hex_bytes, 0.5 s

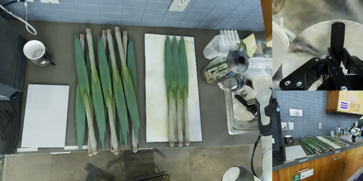R 774 949 92, 1 100 -2, -71 -1 -70, 21. Camera 998, 14 97 18, 99 -14 0

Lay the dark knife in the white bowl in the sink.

8008028448018057FCFFF
